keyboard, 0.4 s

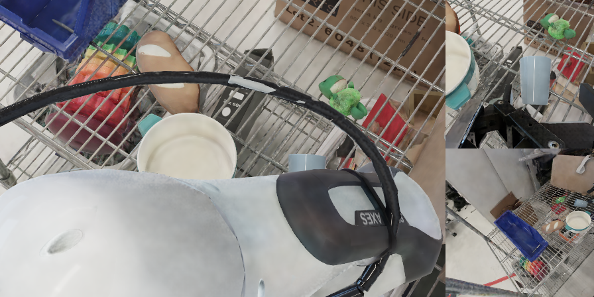R 113 843 318, 2 65 76, 100 1 -3, 78. Camera 912, 0 91 41, 100 0 0

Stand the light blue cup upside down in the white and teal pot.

> a1
